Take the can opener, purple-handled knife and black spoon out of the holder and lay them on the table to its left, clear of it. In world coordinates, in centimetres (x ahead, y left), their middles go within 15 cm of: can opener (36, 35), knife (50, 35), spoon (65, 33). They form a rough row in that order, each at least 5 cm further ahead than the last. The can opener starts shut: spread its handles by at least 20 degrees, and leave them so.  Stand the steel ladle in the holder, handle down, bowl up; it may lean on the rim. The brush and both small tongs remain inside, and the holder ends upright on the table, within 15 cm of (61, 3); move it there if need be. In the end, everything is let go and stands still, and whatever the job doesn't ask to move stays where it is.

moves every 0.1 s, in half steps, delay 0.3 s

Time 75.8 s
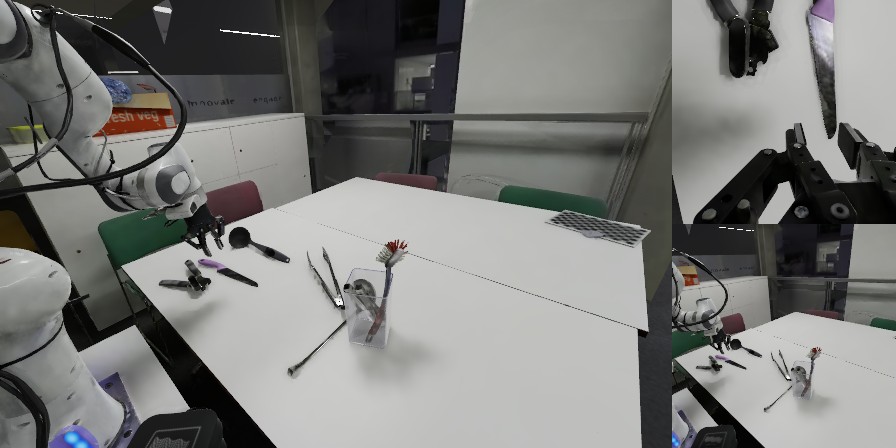C526 R398611449509598516567483572034e377475350

R564442459498524501500
R567442460500526503500
R579440456500532503500
R588440455500534503494
R591440452500536503494
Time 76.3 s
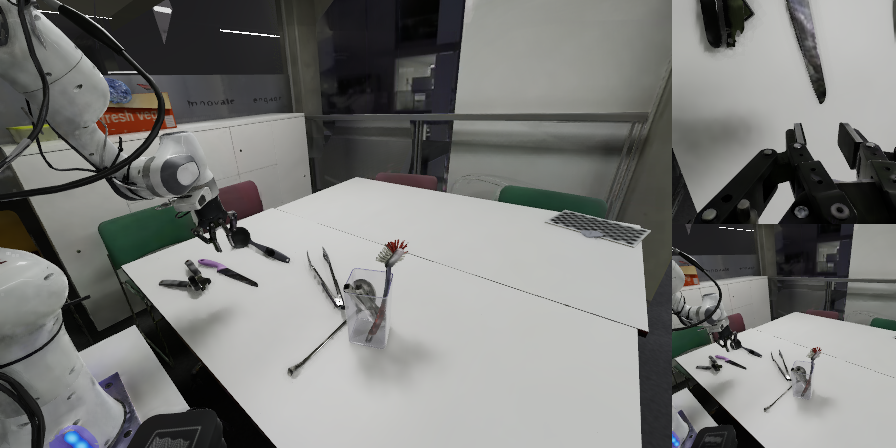C526 R410605443509599513577485562034e377473344

R589442452500536503500
R586446451498536504500
R585450450498536504500
R585452450498536504500
R559460463500528503500
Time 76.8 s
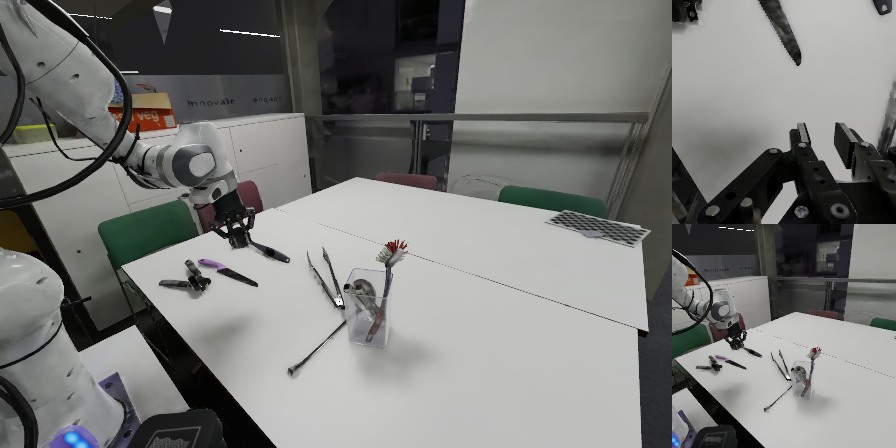C526 R426600436509599510587487547028e378473340

R559462463500528503500
R563466460500528503500
R575466454499532506500
R561470462500526503500
R567472463500526503500
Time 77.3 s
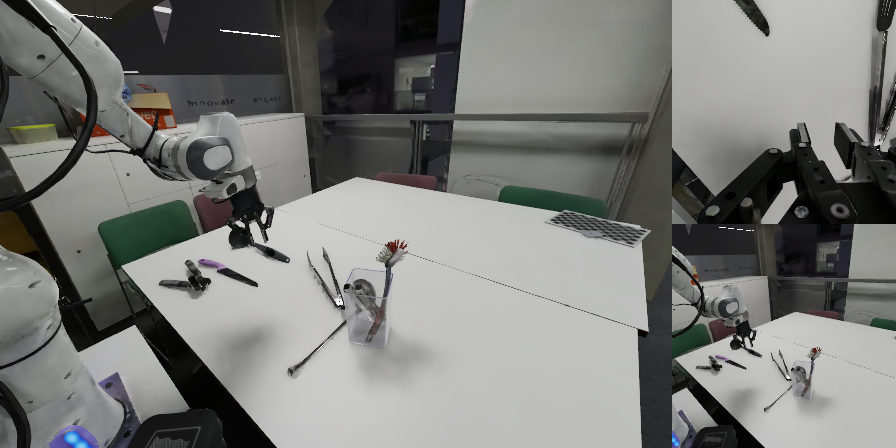C526 R440596430509599507594489532028e380473339

R569474463498528504500
R579476459498532504500
R565478467498526504500
R566478465498526504500
R569478463498528504500
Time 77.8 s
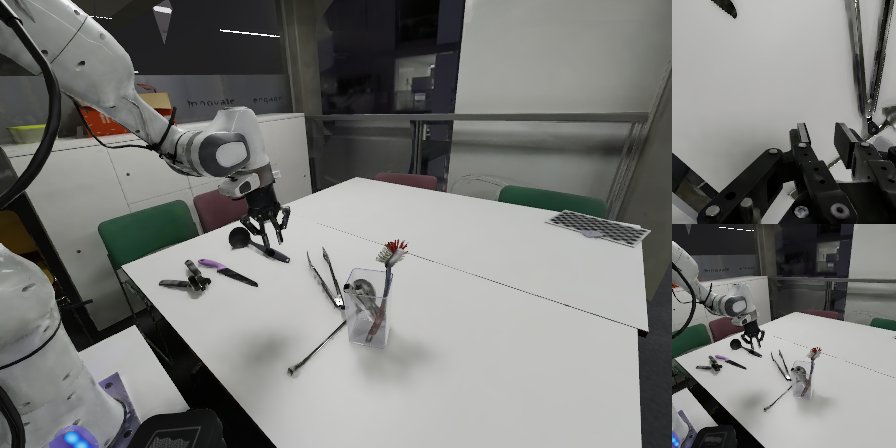C526 R453594423509599505598491518028e382473338

R580474458499532506500
R565476467498526504500
R566476465498526504500
R569476466498528504500
R579474459499532506500
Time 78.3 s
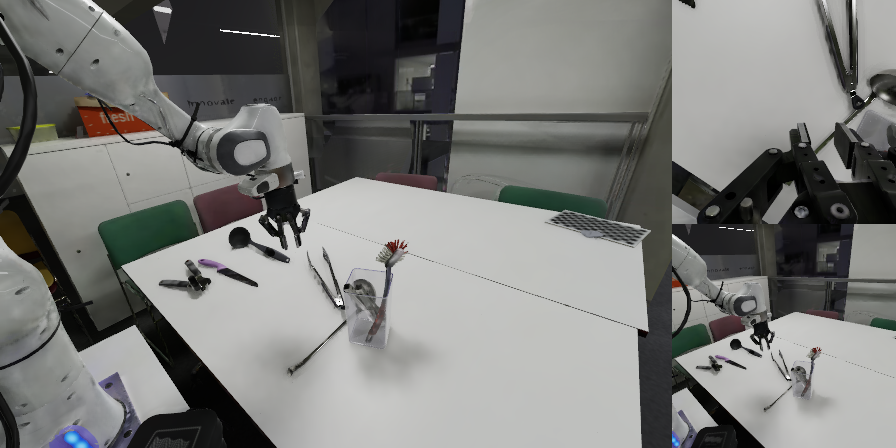C526 R466593417507600503600492503028e386474341

R565476467499526506500
R568478464498526504500
R569480463498526504500
R575480461498528504500
R560480467499524506500
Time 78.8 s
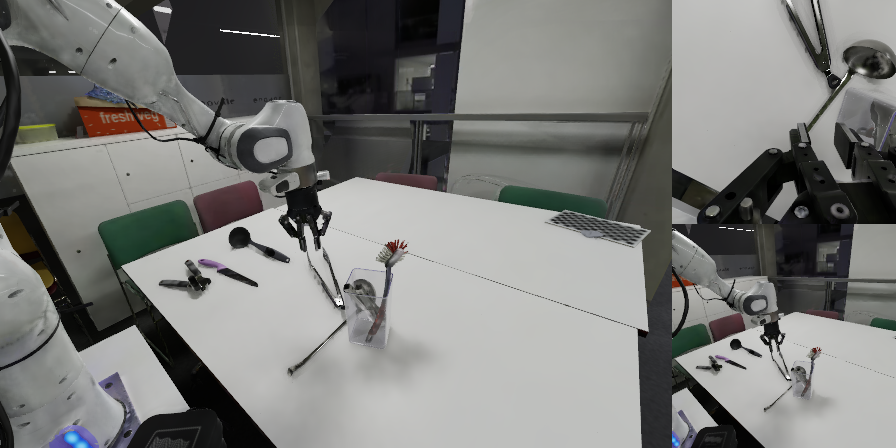C526 R479593410506600501599494489028e390475344

R555484471499520506500
R546486475500518503500
R541486475500514503500
R537486476500514503500
R531484478501512504500
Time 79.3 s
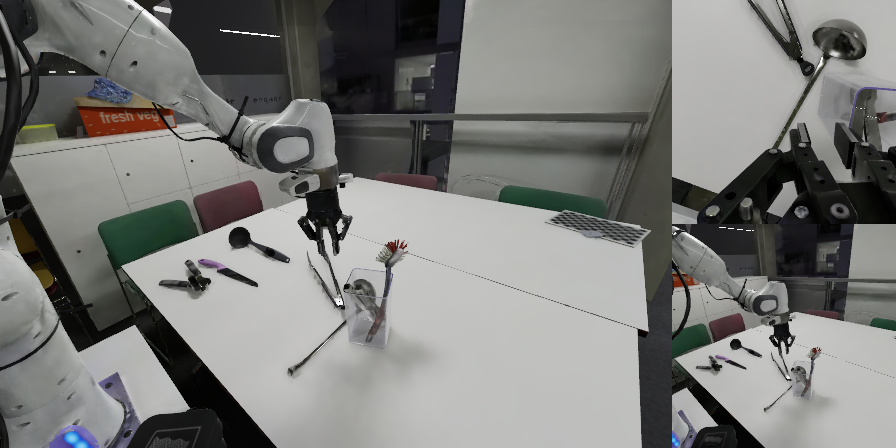C526 R490593405505600500597495477028e395477348

R526482481501510504500
R520480483501508504500
R518480484501508502500
R518480484501506502500
R518480484502506503500
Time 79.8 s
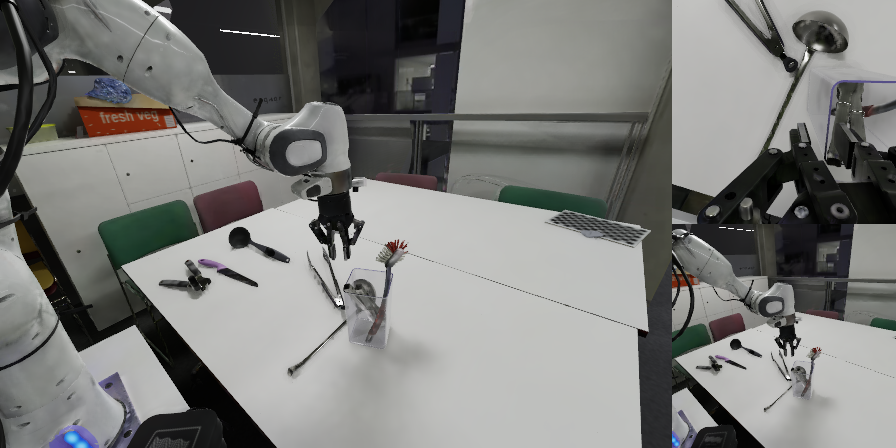C526 R496595402504600499596496472028e399479351

R514478485502506503500
R509478489
R505476489
R501476492
R501476492
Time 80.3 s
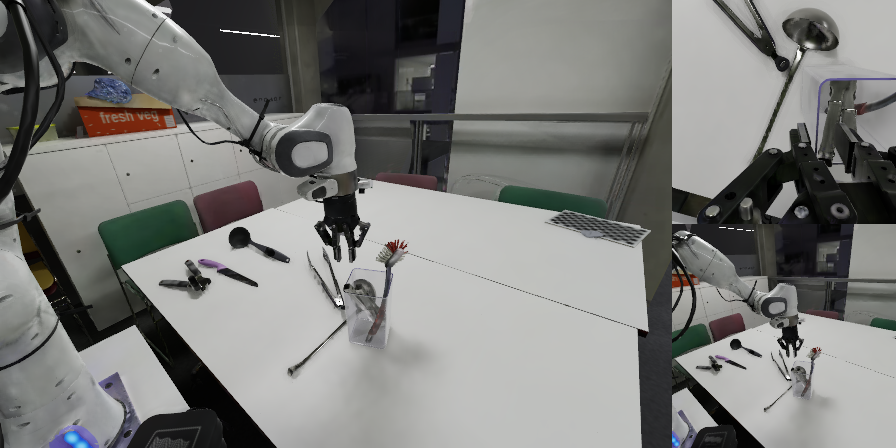C526 R499596400504600498595496469028e400480352

R500476493
R500476493
R498482494
R495486496
R493492497
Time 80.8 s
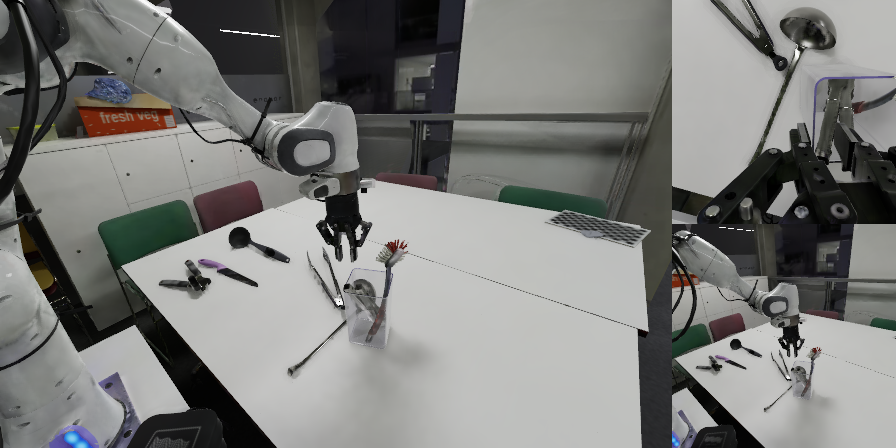C526 R500595400503600498595497469028e401480352

R493496500
R494500499
R494504499
R494504499
R494504499
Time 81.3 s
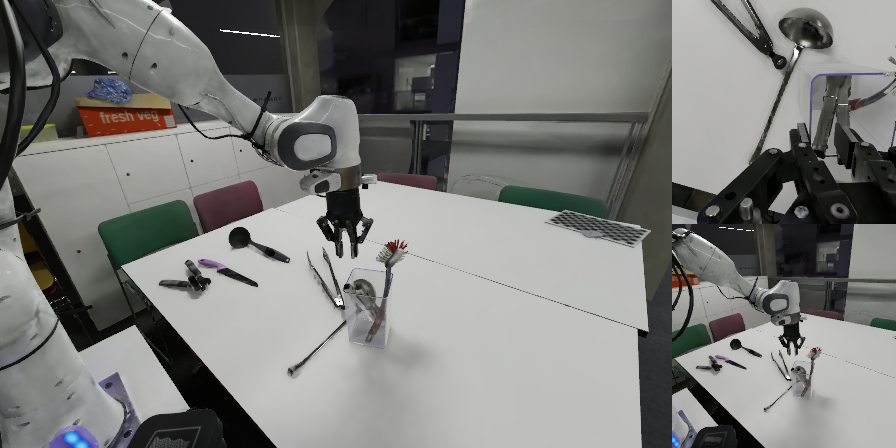C526 R500592399503600499595497468028e400479351

hold
hold
hold
hold
hold
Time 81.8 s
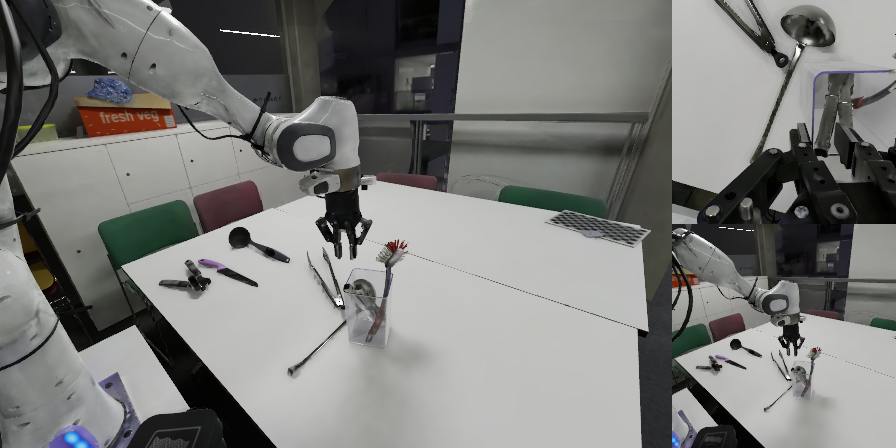C526 R500593399502600499595498468028e400479351

R502502503
R502502503
R504502502
hold
hold
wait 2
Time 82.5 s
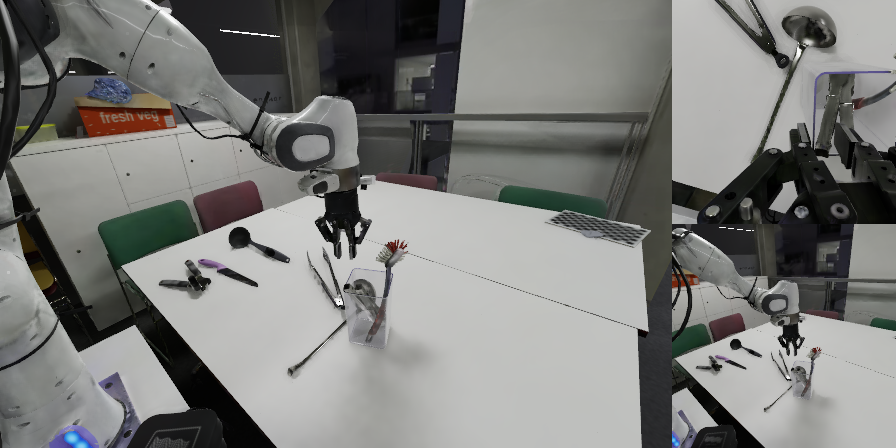C526 R499592399502600499595498468028e400479351

R506530501
R508560504
R511574505
R511582505
R512576504
R512564504
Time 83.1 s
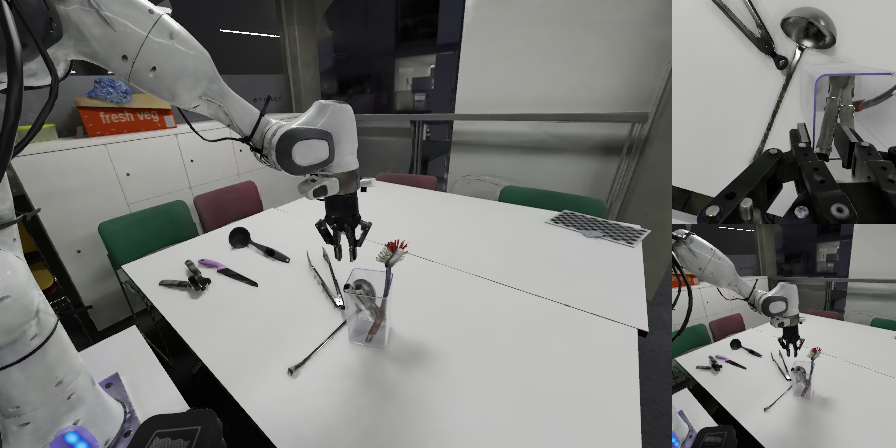C526 R499596399503600500595497468028e400480352

R511544502
R511536502
R510530500
R510528500
R508528501
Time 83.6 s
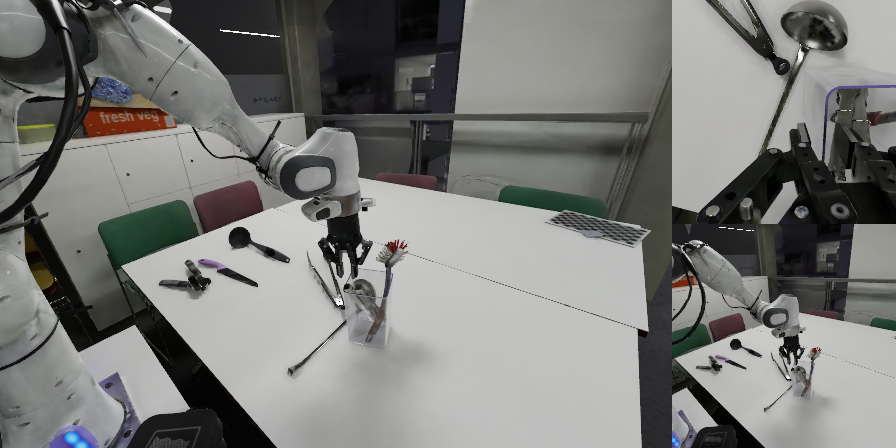C526 R500607400503600499595497468028e404483357

R507528500
R507528500
R507526500
R507520500
R507514500
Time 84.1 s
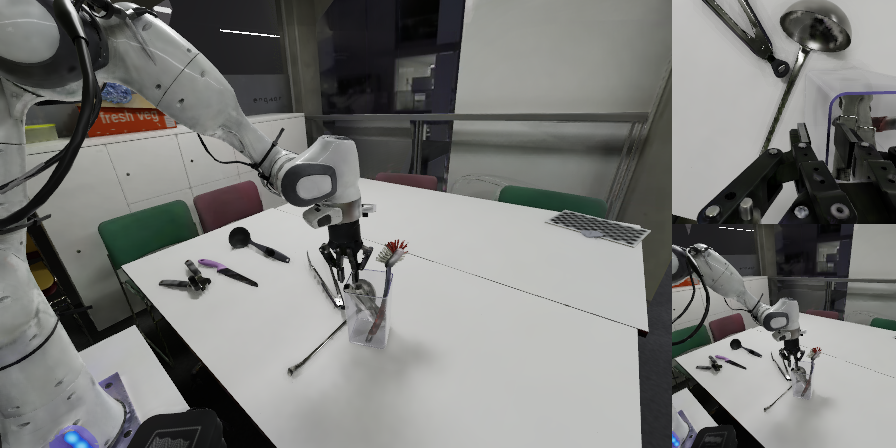C526 R500611400503600499595497468028e406484358

R507510500
R507508500
R507506500500500500471
R507504503500498500471
R505502504500498500474
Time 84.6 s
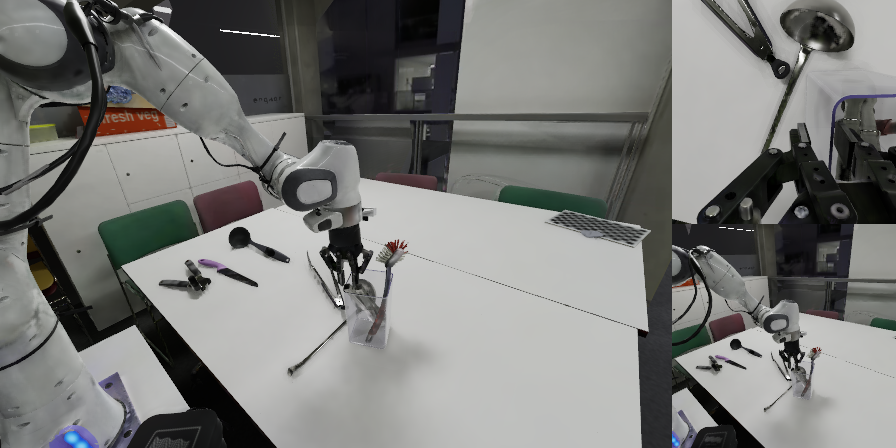C526 R500613400503600499595497468028e407485359

R505500504500500500484
R504498502500500500493
hold
hold
hold
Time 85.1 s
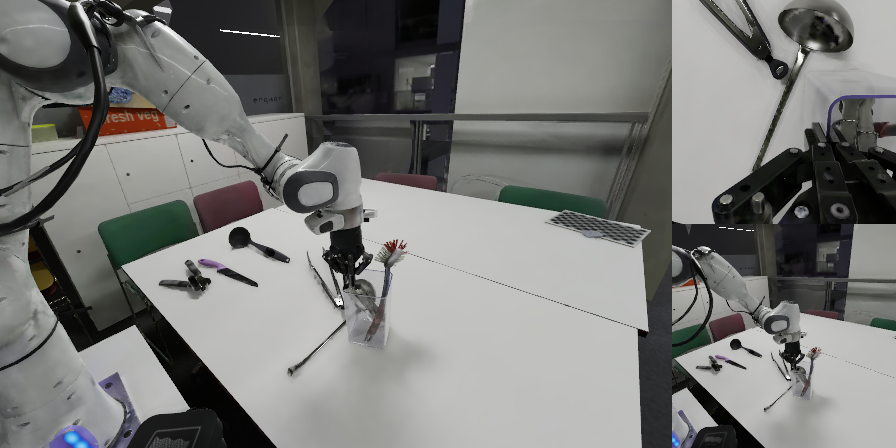C526 R501614399503600499595497469004e408486359

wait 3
R498484497
R497468495
R495454493
R491440491
R484422484
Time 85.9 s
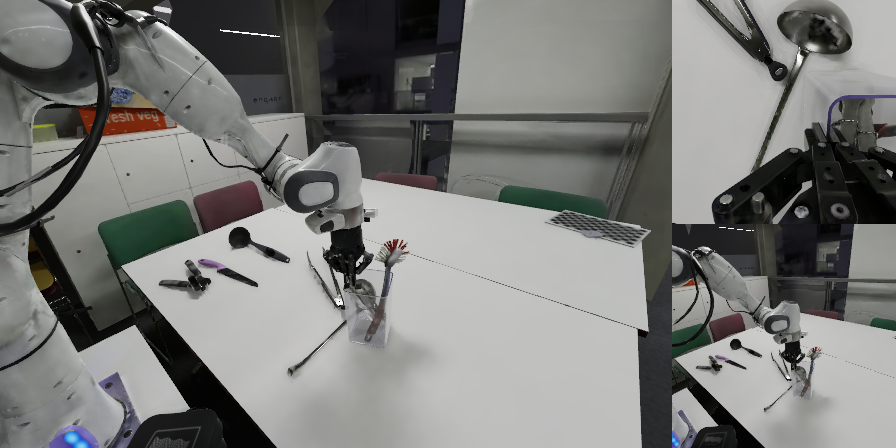C526 R501614400503600499595497469004e408486359

R475410476
R468402472
R460402467
R460426472
R464450477
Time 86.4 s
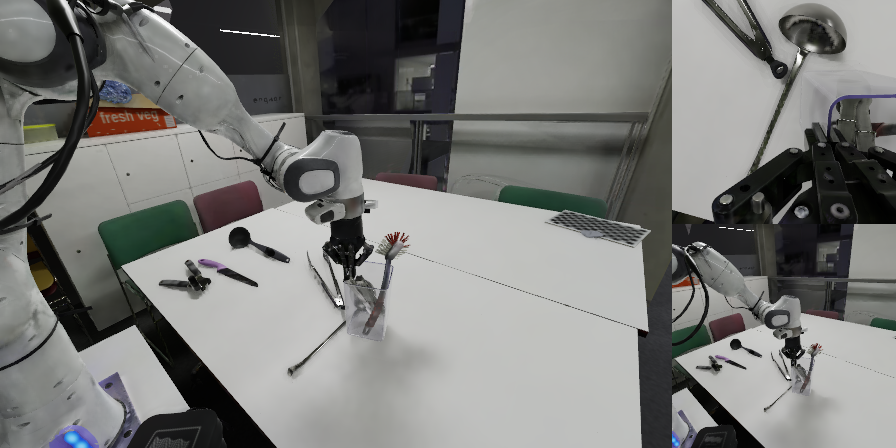C526 R501607400502600500595498470004e405484357

R470472482
R477484485
R482488488
R490488493
R496490498
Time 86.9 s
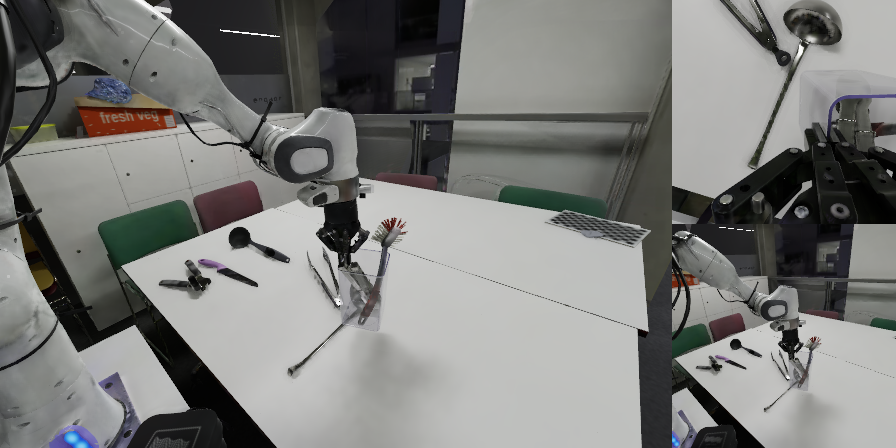C526 R498597397502600500595498470004e400479351

R502492499
R503496500
R504500502
R504502502
R504502502
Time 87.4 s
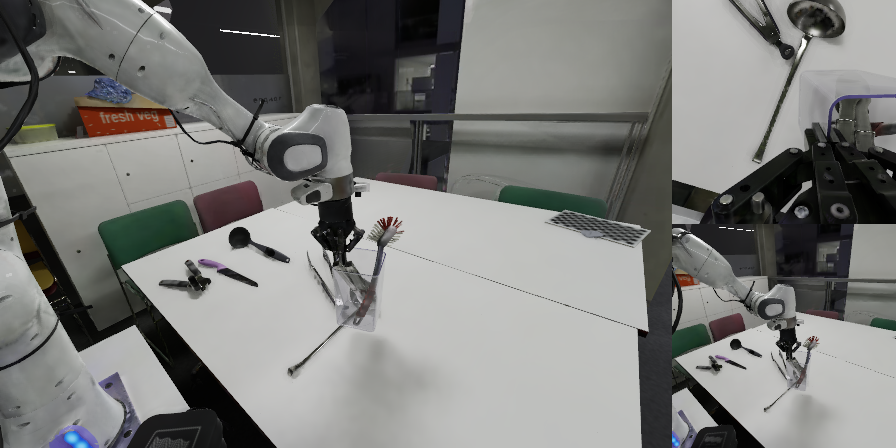C526 R496596396503600499595497469004e398478349

R504502502
R504502502
R504502502
R504502502
R504502502
R504502502
R476502512500494500496
R447500523500490500496
R443500523500490500496
R422496528500488500496
R413490530502486499496
R425488522504488499496
R419488528504488499496
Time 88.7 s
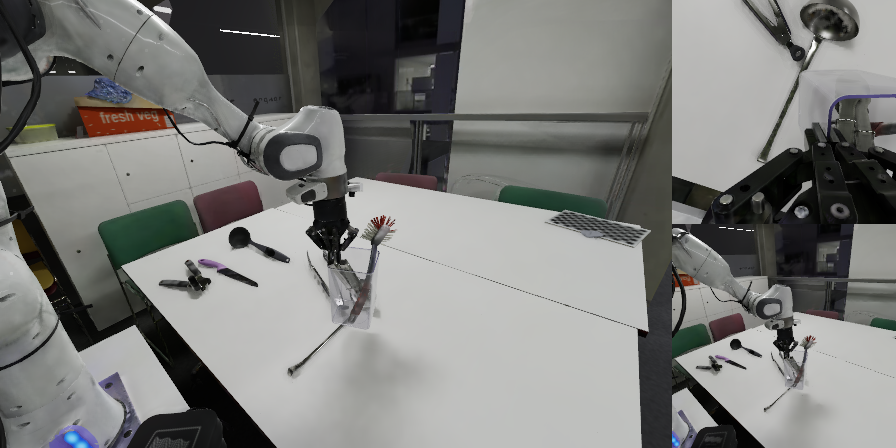C526 R492596399502600498596497473004e397478349

R417490532506486498496
R428492526505488497496
R423496537505486497496
R424498544505484497496
R432500543505486497496
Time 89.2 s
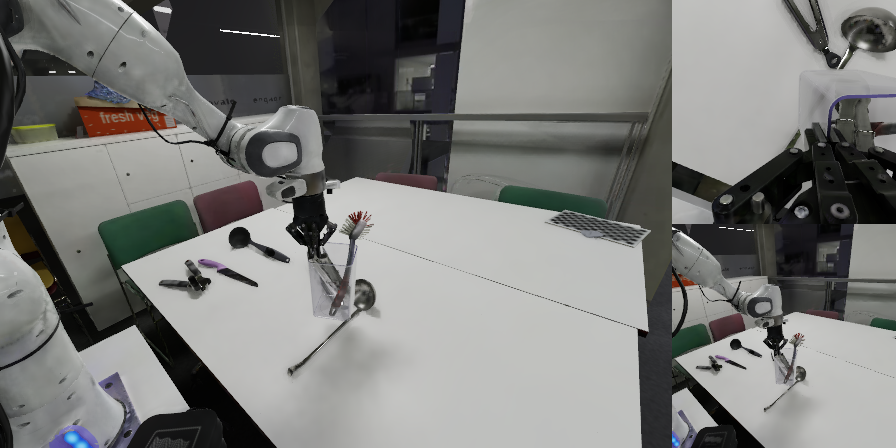C526 R479596405501600497598498481004e392476346

R431502549505484497496
R429502553507484495496
R438502547507486495496
R433502547507486495496
R430502550505484497496
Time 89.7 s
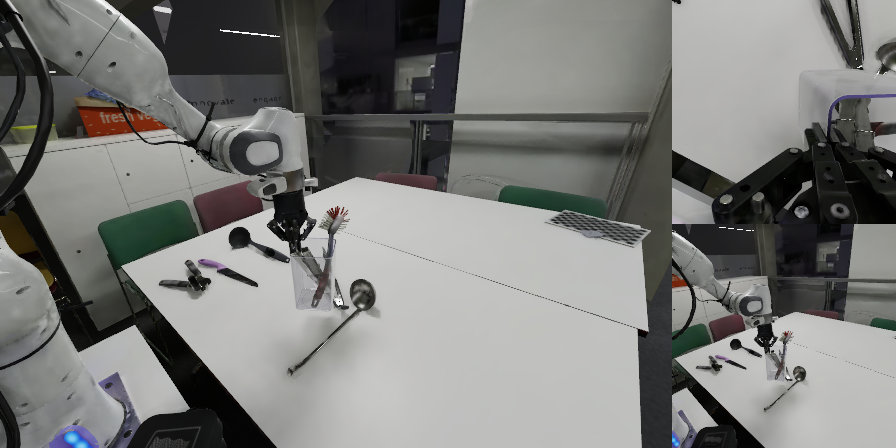C526 R466596414501600497600499491004e388475345

R438500544505486497496
R436508548505486497496
R435516551505486497496
R452514536505490497496
R462528529505492497496
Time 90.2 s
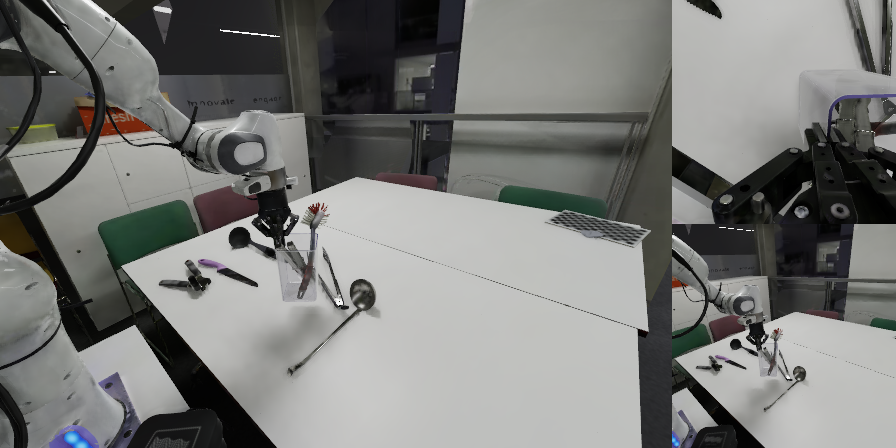C526 R454598424502600497600498501004e386474346

R473540524505494497496
R479554519505496497496
R484558519
R486554518
R490540514
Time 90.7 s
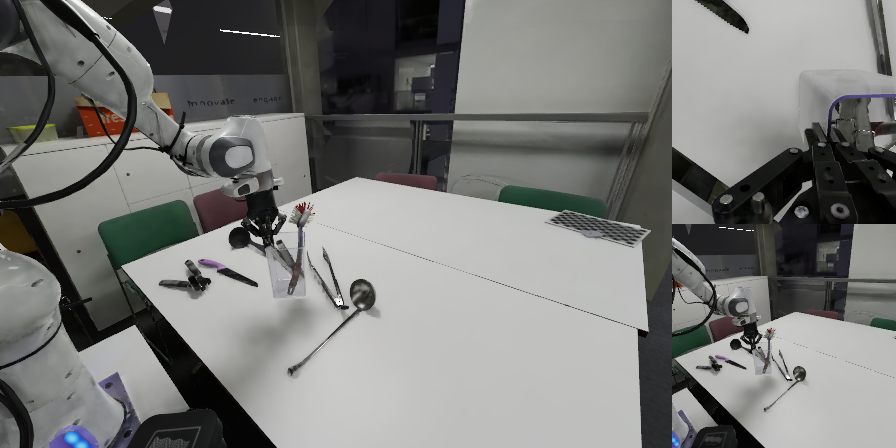C526 R445601430502600498600498508004e385475348

R492532513
R493526510
R493524510506502501496
R491522509506502501496
R493522507506502501496
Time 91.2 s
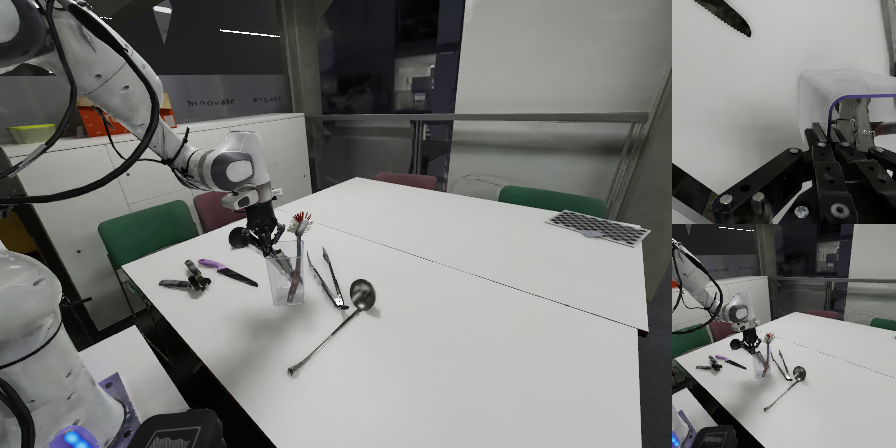C526 R444609432503600497599497510004e387476353

R493522507507502500496
R493522507507502500496
R493518507506502501496
R492514506506502501496
R493508507506502501522
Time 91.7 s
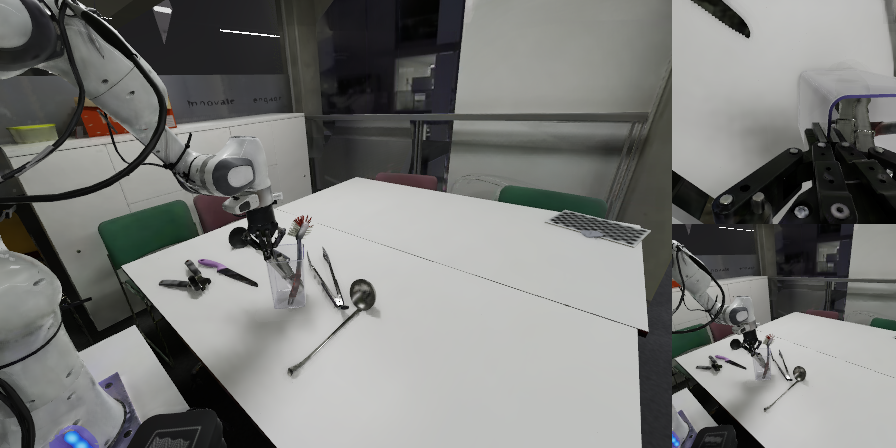C526 R444612432504600497599497510004e387477355

R493508507506502501522
R493508507506502501520
R492508506506502501511
R491508501
R493510497
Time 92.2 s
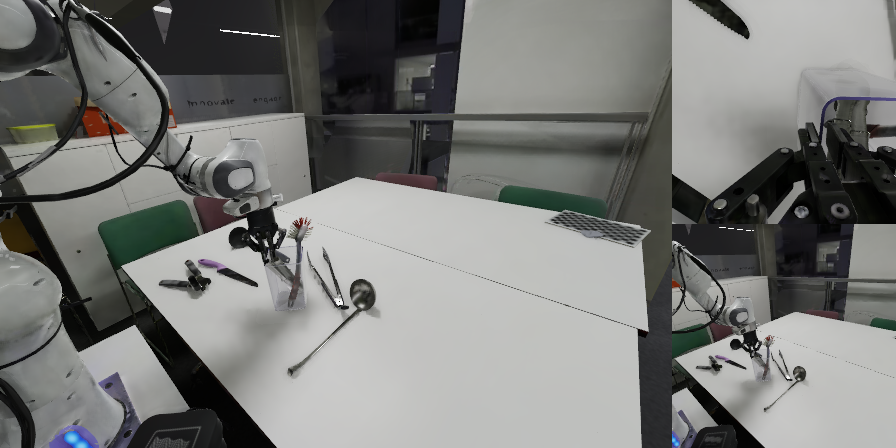C526 R444613433504600498599496510019e388478356

R495508493
R498506494
R500502497
hold
hold
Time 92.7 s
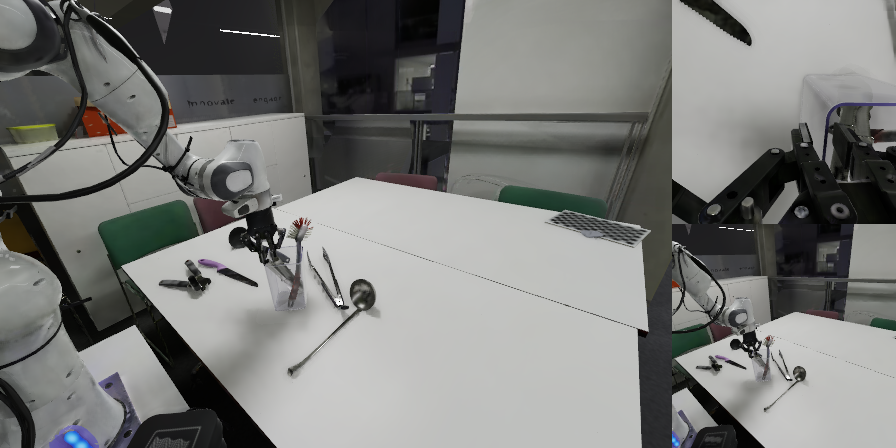C526 R443614433503600500600497508026e388477356

hold
R502468499
R500438497
R499410496
R497388492
R503386483497502502500
R510392473496504501500
R536422455491514501500
